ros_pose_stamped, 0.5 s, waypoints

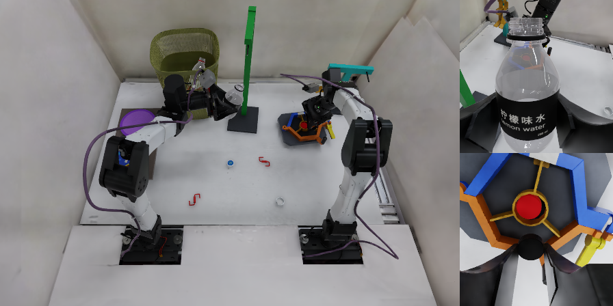R 436 -296 87, 31 18 -93, 40 -92 -4, 31. L 396 30 265, 22 -98 1, -97 -22 13, 55. Camera -190 44 943, 50 -1 -87, -1 -100 0
right_pose: {position: {x: 0.4362, y: -0.2959, z: 0.0871}, orientation: {x: -0.963, y: -0.197, z: -0.174, w: 0.056}}
right_gripper: {position: 0.0305}
left_pose: {position: {x: 0.3958, y: 0.0303, z: 0.2653}, orientation: {x: 0.578, y: -0.403, z: 0.524, w: 0.479}}
left_gripper: {position: 0.0549}

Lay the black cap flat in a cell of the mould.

right_pose: {position: {x: 0.4355, y: -0.3023, z: 0.0796}, orientation: {x: -0.966, y: -0.192, z: -0.172, w: 0.033}}
right_gripper: {position: 0.0179}
left_pose: {position: {x: 0.4247, y: 0.0721, z: 0.3362}, orientation: {x: 0.601, y: -0.365, z: 0.590, w: 0.398}}
left_gripper: {position: 0.0145}
